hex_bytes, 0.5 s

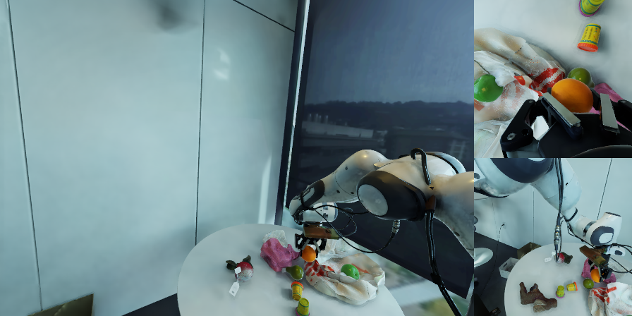R 385 567 832, 3 100 1, -100 3 9, 70. Camera 702, 1 15 99, 100 -8 0

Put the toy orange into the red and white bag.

70B5737E18007F48AAA96
